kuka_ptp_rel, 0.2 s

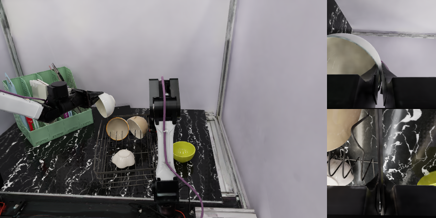R joints 5 106 77 -51 -12 -2, 338 -237 75, 15 22 -96, 17 -96 -20, 3. L joints -36 92 53 36 -8 -92, 405 5 277, 89 -45 -5, 5 -1 100, 6. Camera -547 -319 732, 87 4 -48, 4 -100 0

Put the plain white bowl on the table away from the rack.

R: GRIP(0.0)
L: PTP_REL {A1 2.22, A2 -4.56, A3 -0.58, A4 -8.93, A5 2.60, A6 6.83}
L: GRIP(0.0)
